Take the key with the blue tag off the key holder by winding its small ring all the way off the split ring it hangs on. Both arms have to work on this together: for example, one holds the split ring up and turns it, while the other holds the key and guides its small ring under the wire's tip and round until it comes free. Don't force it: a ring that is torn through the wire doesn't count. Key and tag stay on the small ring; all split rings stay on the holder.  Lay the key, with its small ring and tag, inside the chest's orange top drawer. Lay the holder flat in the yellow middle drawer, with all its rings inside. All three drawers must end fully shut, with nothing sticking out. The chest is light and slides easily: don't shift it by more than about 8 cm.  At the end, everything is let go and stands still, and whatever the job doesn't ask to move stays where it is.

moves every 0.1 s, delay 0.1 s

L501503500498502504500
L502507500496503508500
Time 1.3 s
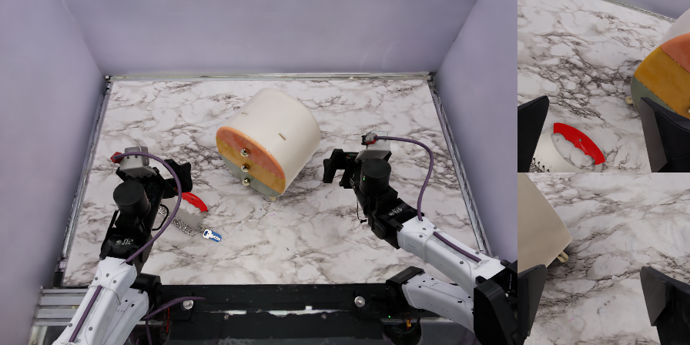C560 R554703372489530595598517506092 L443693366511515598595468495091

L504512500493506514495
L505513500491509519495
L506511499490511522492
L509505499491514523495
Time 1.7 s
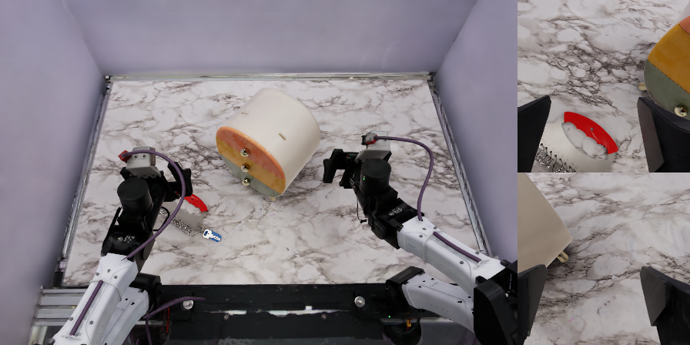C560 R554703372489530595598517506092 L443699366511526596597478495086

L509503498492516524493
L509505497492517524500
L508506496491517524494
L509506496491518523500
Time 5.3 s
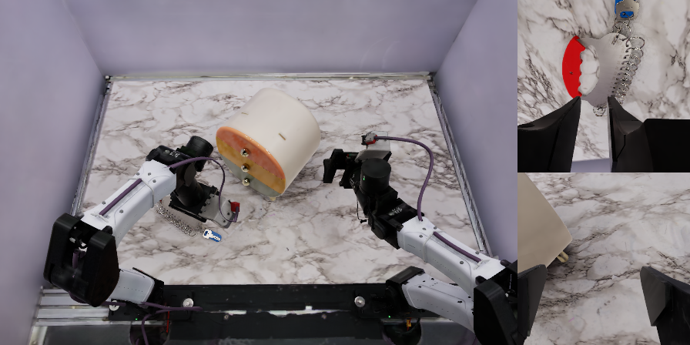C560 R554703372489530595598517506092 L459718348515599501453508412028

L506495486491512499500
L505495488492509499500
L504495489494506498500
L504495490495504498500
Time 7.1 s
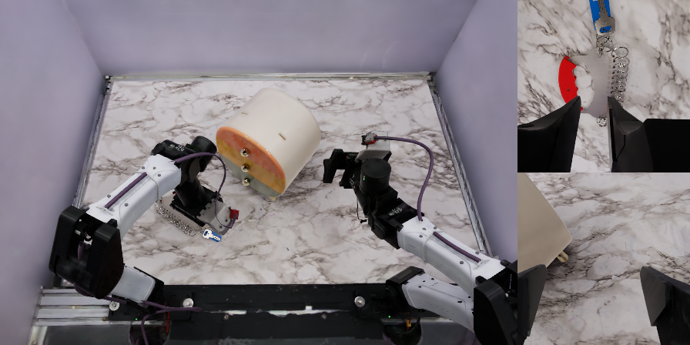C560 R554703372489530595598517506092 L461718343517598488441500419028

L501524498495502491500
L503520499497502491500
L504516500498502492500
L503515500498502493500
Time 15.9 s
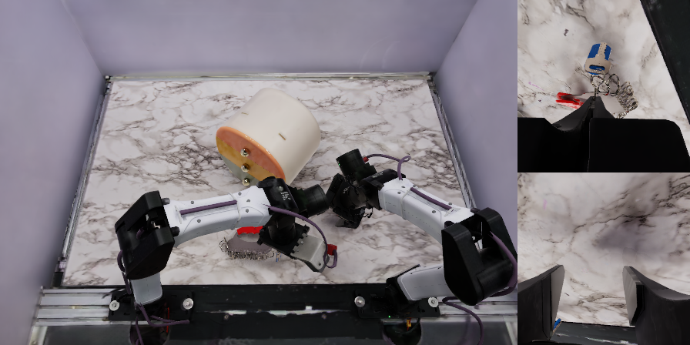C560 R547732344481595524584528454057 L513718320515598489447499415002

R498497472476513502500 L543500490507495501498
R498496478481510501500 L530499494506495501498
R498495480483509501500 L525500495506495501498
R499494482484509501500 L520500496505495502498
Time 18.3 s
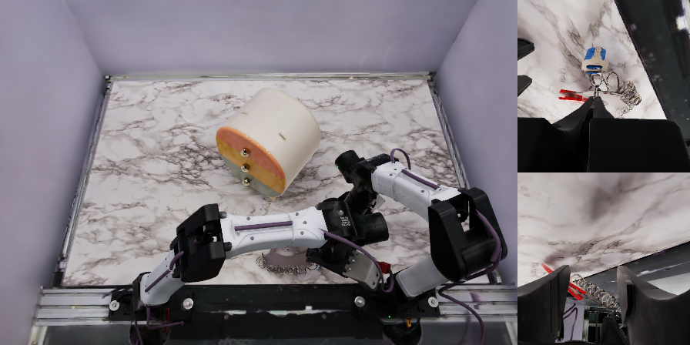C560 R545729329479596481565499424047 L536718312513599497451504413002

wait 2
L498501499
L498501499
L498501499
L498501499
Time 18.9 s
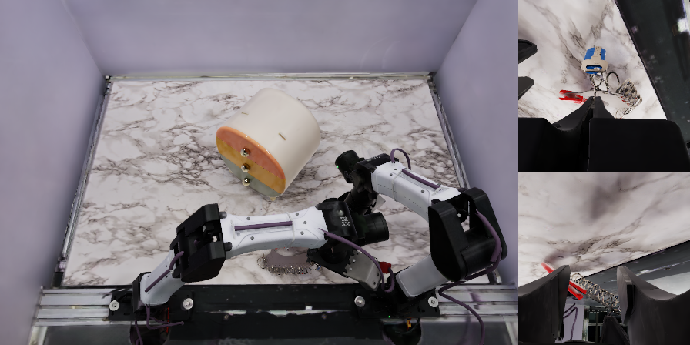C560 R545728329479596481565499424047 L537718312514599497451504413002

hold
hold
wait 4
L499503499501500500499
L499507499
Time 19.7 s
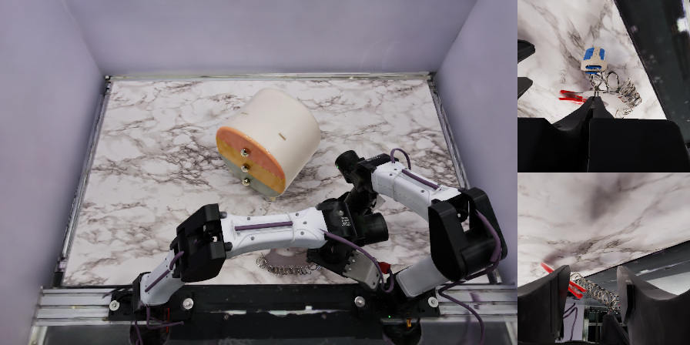C560 R545728329479596481565499424047 L536719312513599497451504413002

L497511499503499498499
L497511500505498496499
L495508499507497494499
L496499500509497491499
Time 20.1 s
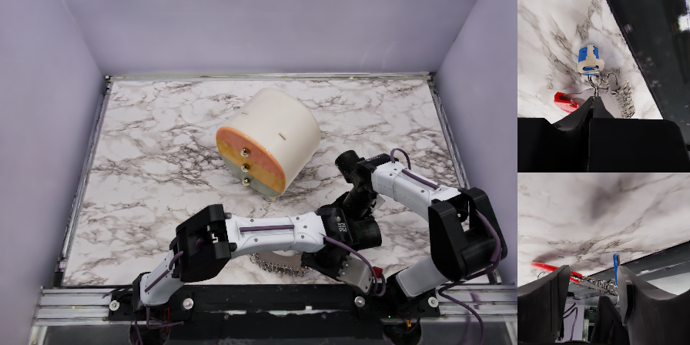C560 R545728329479596481565499424047 L532726311509600497451501413002

L498493500510497489499
L499492502510497488499
L503492504509497490499
L504494505508498490499
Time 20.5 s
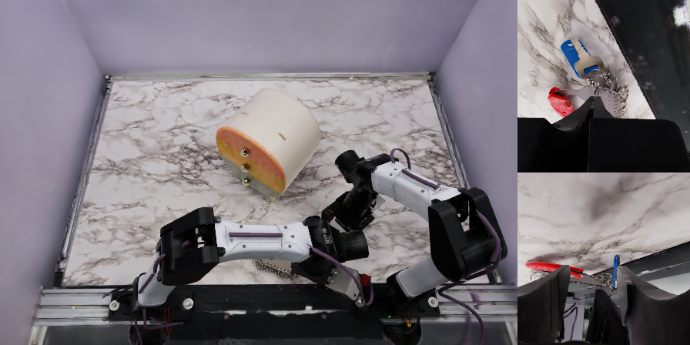C560 R545728329479596481565499424047 L528729309512599502452507413002

L505495505507498491499
L503495504507498491499
L503493503507499491499
L504493503507499491499
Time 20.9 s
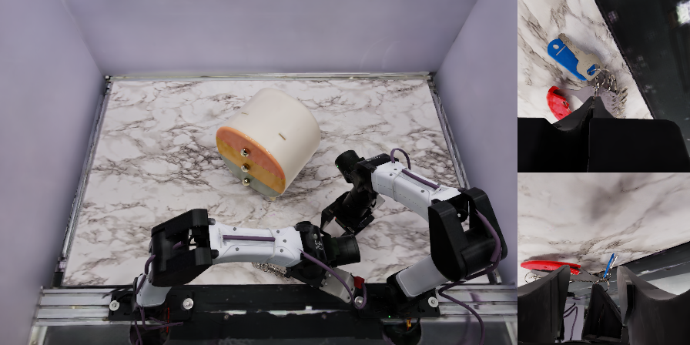C560 R545728329479596481565499424047 L526731309515599504453511413002

L504493503507499491499
L505492504506498492499
L507491504505498493499
L509489504504498493499
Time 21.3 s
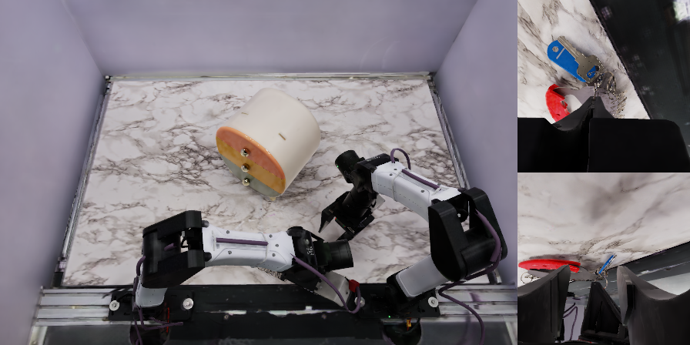C560 R545728329479596481565499424047 L524732309519598507453515413002

L509489504504499494499
L507489504504499495499
L507489504504499495499
L506490503503499495499
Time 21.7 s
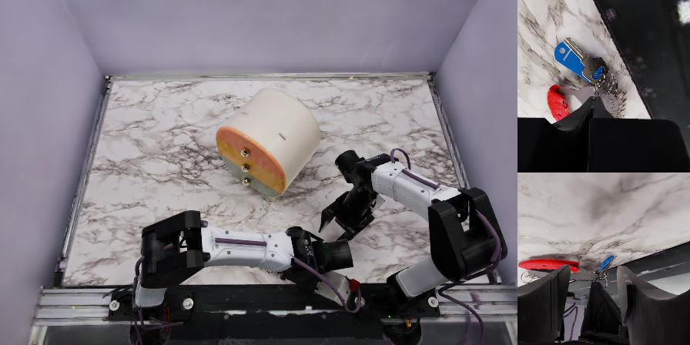C560 R545728329479596481565499424047 L525732309521597509453518413002

L505493502502499496499
L503497501
hold
L500502500
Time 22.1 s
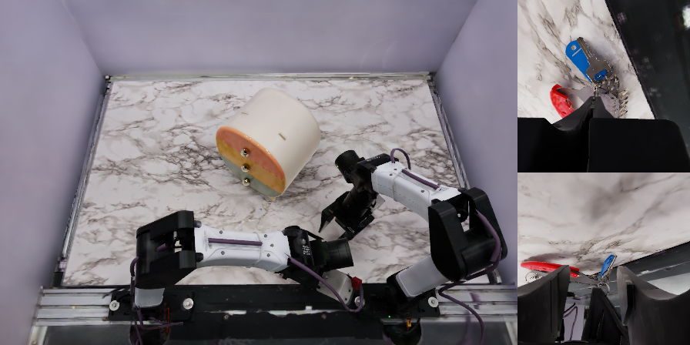C560 R545728329479596481565499424047 L526729310525596511455521413002

L499502499
L499502499
L499502499
L499502500
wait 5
R498501495499499500500 L500501499
R495503491 L501501498
R491505484498498502493 L502501496502500500499
R487507477497497503493 L503501495
R485509470495497504492 L504501493503500499499
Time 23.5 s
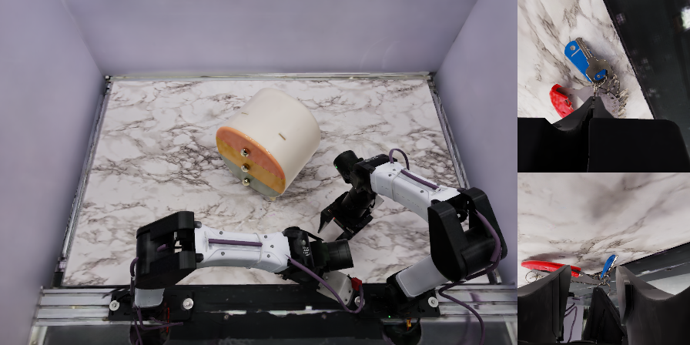C560 R544729329479596481566500424043 L526729309525596511455522414002

R485508469495498504500 L504501494503500499499
R488504477497499504500 L503502497503499499499
R489502481498500504500 L503501498
R490502483498500504500 L503501500
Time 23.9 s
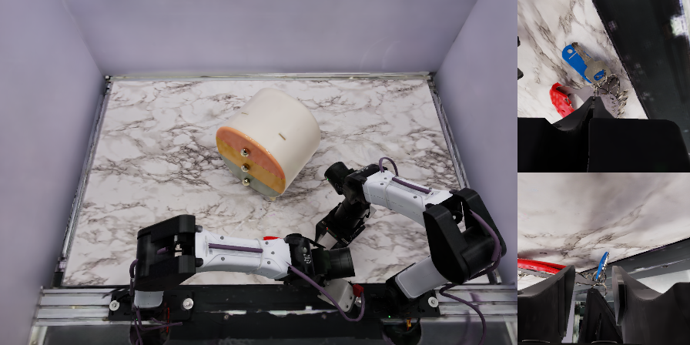C560 R540731322478595477568498427037 L527729307526596513454524414002

R491503482498500503500 L502501500
R492503481497500503500 L502501499
R494502484498500502500 L502501499
R495501485498500502495 L502501499
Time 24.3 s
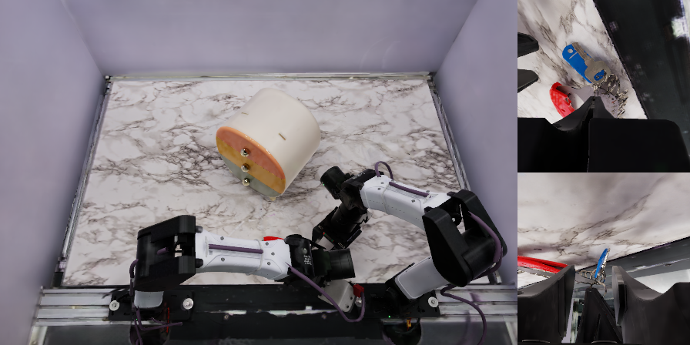C560 R538732319476594475569498428037 L527729307526596514455525414002

R495501484498500502495 L502501499
R495502483498499503500 L502501500
R496502485498500502500 L502501500
R498501488 L502501500
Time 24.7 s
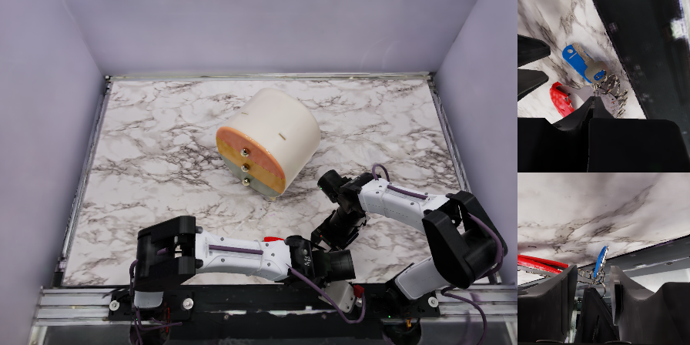C560 R536733317476594475570499428033 L527729307526595514455525414002

R499500491 L502501500
R500500491
R500500490
R500500490 L501498500
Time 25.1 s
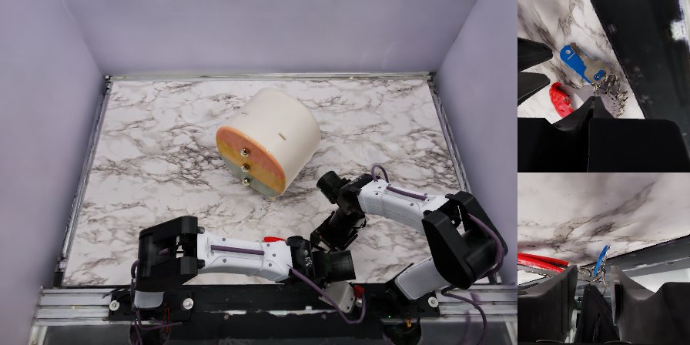C560 R536733317475593475569499428033 L527730307526596514455525414002

R500500492 L502498501
R500500495 L501498500
R500500498 L501498500
hold
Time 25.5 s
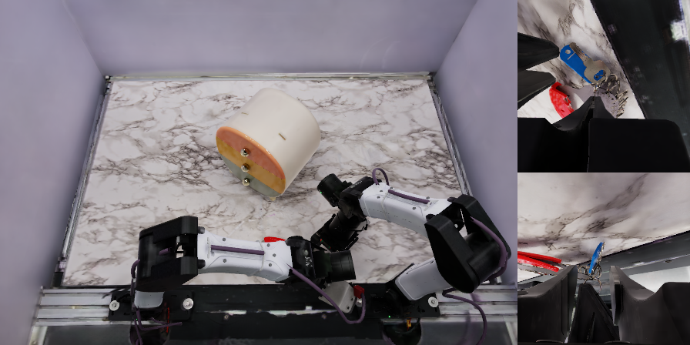C560 R536733315474593474569499428033 L527730307526596514455525414002

L501498500
hold
hold
hold
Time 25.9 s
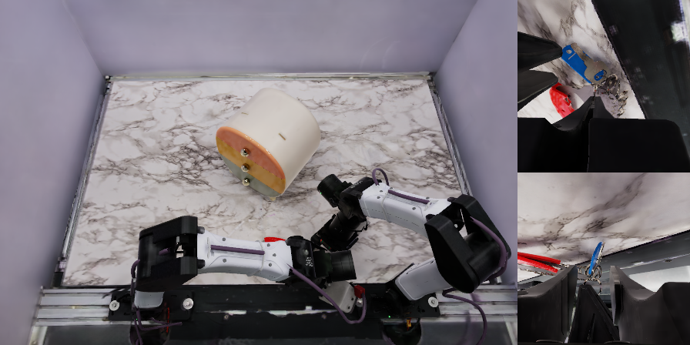C560 R536733314474593474569499428033 L528729307526595515455525414002

hold
R500503499500501500500
R499505497500502500500
R499508496500504500500
R498506498500504500500
R497506500500504501500
R497506502501503501500
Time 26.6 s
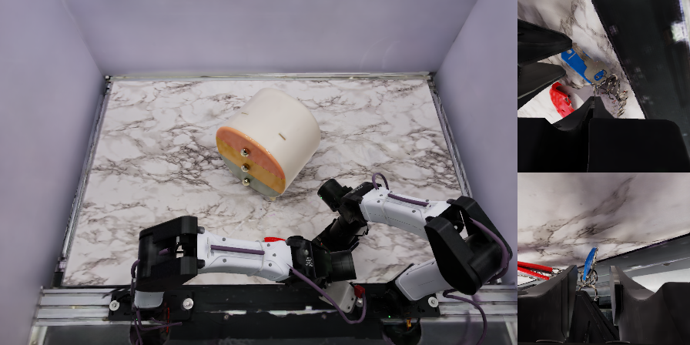C560 R536735313474593474567498426033 L528729307526595515455525414002

R497508501
R498509501
R498509501500502500500
R498510501
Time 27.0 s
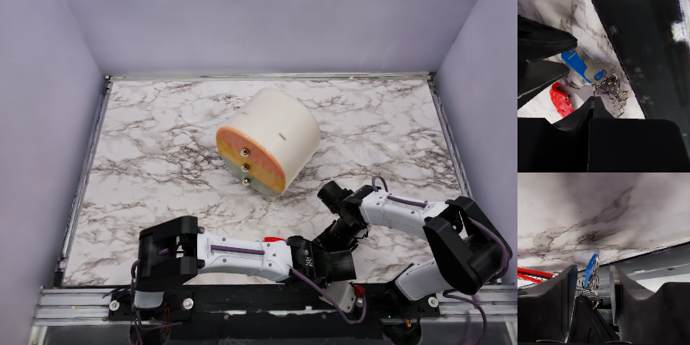C560 R535736313473593475566499425033 L528729307526595515455525414002

R499511500
R499512499499502500500
R499512499
R499512499499502499500
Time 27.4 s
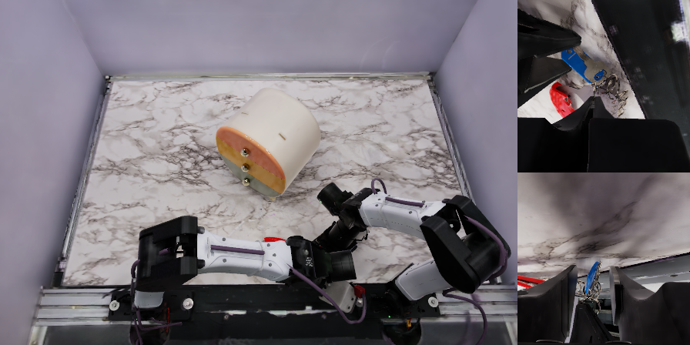C560 R535739313472593476565500424033 L528729307526595515455525414002

R499512500
R499512500499502499500
R501511500
R500500500500500500500
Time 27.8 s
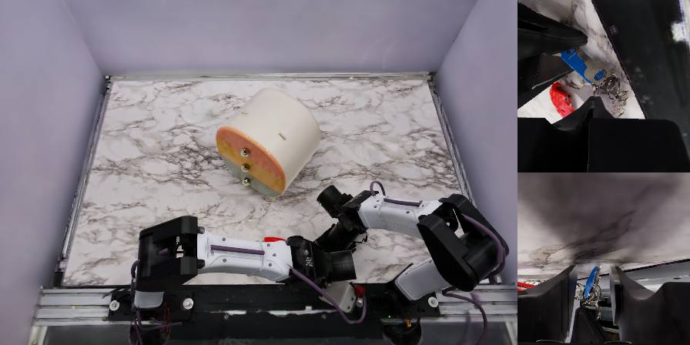C560 R534740312470592475564500423033 L528729307526595515455525414002

R500500500500500500500
hold
hold
R501501501501500499478
R500500501501500499478
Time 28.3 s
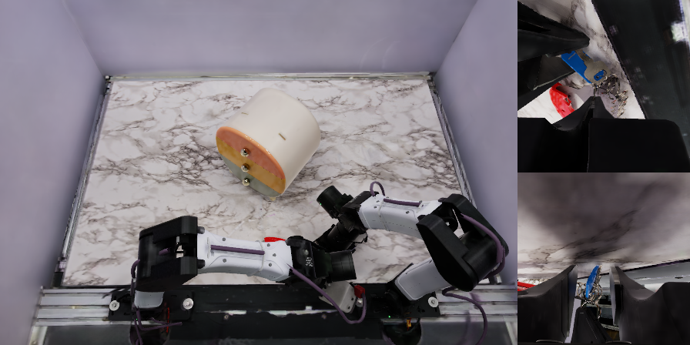C560 R534740312469592475563500423030 L528729307526595515455525414002

R501500501501500499485
hold
R501501502 L499503500501500502499
R501501502 L499505499501499504499
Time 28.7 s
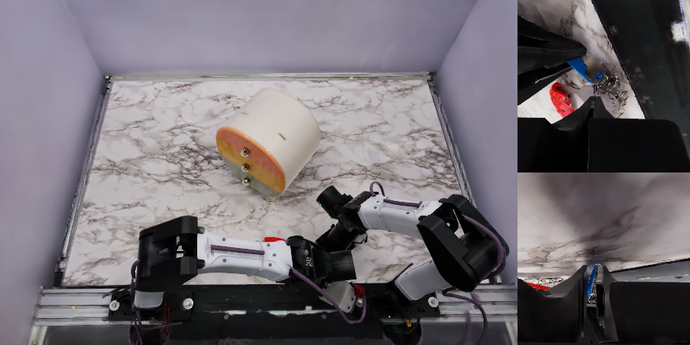C560 R534739312469592475564501423011 L528729307526595515455525414002

R501501502 L497510498501499507499
L497514498501498509499
L495516499501498509499
L493517500501497510499
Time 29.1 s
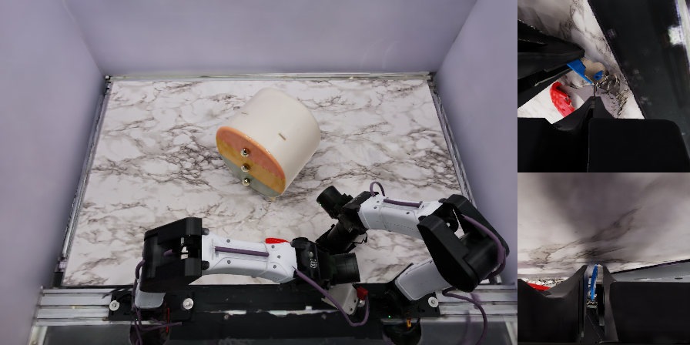C560 R534740312469592475564501423011 L528730306523596515455524414002

L492515500501497510499
L493515500501497510499
L492514500501498509499
L491514500501498509499
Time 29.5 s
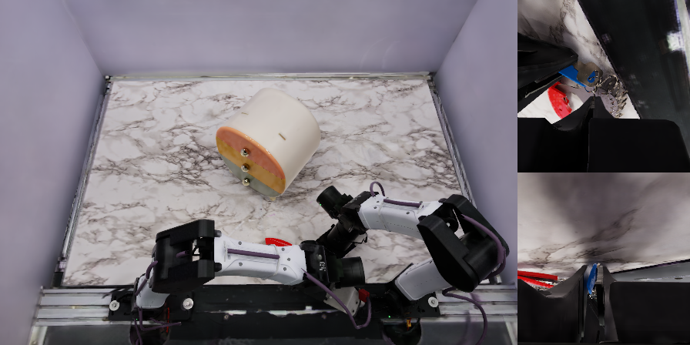C560 R534740312469592475564501423011 L528732306517597516455522414002

L491514499501498509499
R500500501500500500489 L492513500501498508499
R500500501500500500489 L493511500501499506499
R500500500500500500495 L493509501500499505499
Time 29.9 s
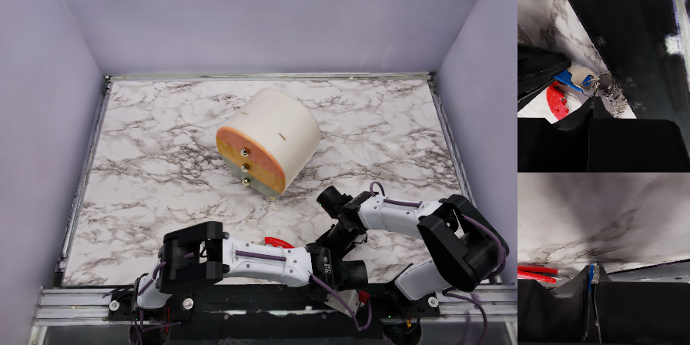C560 R534740312469592475564500423004 L528734305512598517455521413002

L494508500500499504499
L495508500500499503499
L496508500500499503499
L496508499
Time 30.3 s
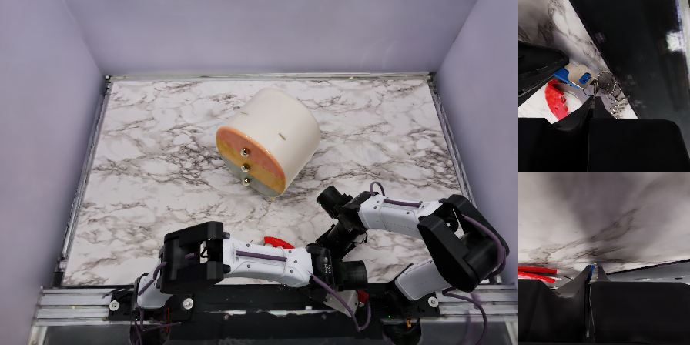C560 R534740312469592475564500423003 L527734306511598518455521413002

L497507499
L499505499
L500504499
L500504499
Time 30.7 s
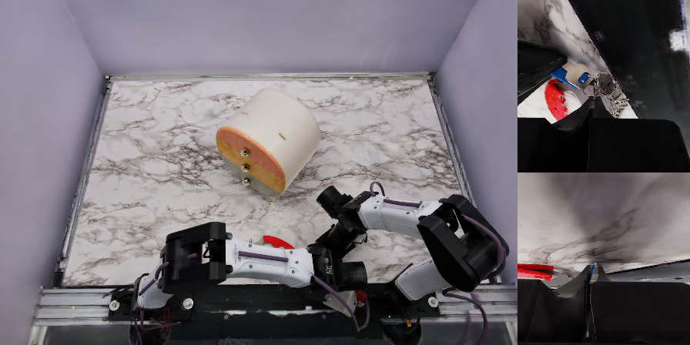C560 R534740312469592475564500423004 L526735306509598519455521413002

L500504499
L501502499
L502501498
L503500498
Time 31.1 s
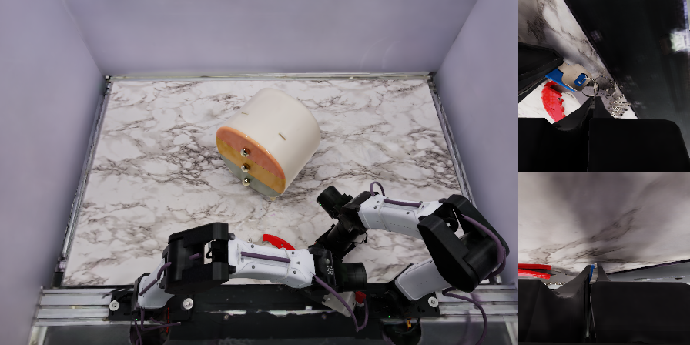C560 R534740312469592475564500423004 L525736306506598519455520413002

L503500498
L503499498
L503500498
L503500498
L503500498
L502500499
L502500499
L503500499
L503499499
L503499499
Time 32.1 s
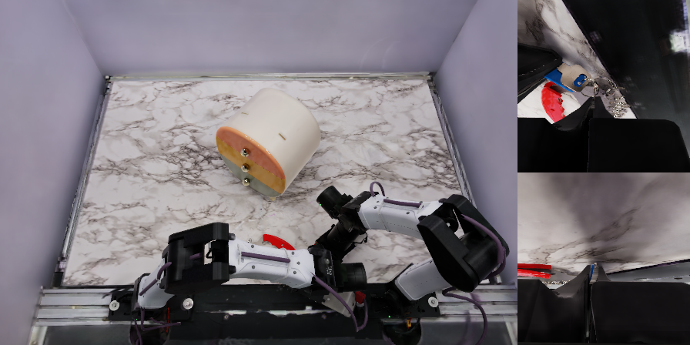C560 R534740312470592475564500423004 L525737306507598519455520413002

L503499499
L503499499
L503499499
L502499499
L502499499
L502498500
L502498500
L502498500
L502498500
L502498500
L502498500
R499500502 L502498500
R499500502 L502498500
R499500502 L502498500
R499500502 L501498500
R499500502 L501498501
R498500502
R498500502
R499500502
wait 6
R498499502502498502497 L499500502501500502499
R498498504504496503497 L499499503501500504499
R497497507507493505497 L499498504501500506499
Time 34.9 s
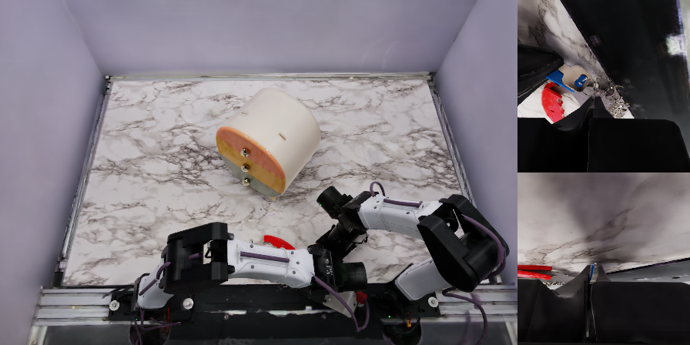C560 R534740311470592475564500423004 L526736306508598518455520413002

R496496509510490507497 L498498506501499509499
R495494511512487508497 L492502508502499514499
R494493512513487509497 L488506510504498517499
R493493514514486510497 L486506511504498517499
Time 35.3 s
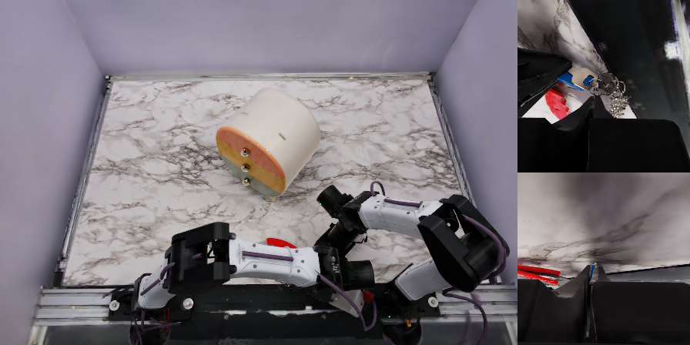C560 R534740312469592476570505429004 L530734305508598516455518413002

R493492516515486510497 L485505512505498517499
R491492517516486511497 L484506513505498518499
R490491518517486511497 L482506514505498519499
R489491518517486512497 L481506515505498519499
